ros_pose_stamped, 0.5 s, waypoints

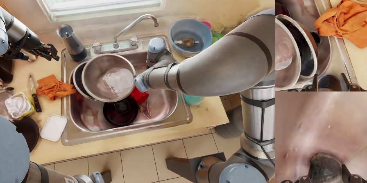R 581 -176 11, 0 0 -100, -49 87 0, 48. L 606 296 301, 1 -24 -97, 34 91 -22, 40. Camera 146 -5 895, 36 -7 -93, -18 -98 0
right_pose: {position: {x: 0.5807, y: -0.1755, z: 0.0112}, orientation: {x: -0.254, y: 0.967, z: -0.002, w: 0.000}}
right_gripper: {position: 0.0477}
left_pose: {position: {x: 0.6062, y: 0.2964, z: 0.3005}, orientation: {x: 0.171, y: 0.978, z: -0.117, w: 0.025}}
left_gripper: {position: 0.0405}

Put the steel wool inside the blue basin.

right_pose: {position: {x: 0.5805, y: -0.1754, z: 0.0112}, orientation: {x: -0.254, y: 0.967, z: -0.002, w: 0.000}}
right_gripper: {position: 0.0071}
left_pose: {position: {x: 0.6045, y: 0.2673, z: 0.2939}, orientation: {x: 0.193, y: 0.971, z: -0.138, w: -0.007}}
left_gripper: {position: 0.0365}
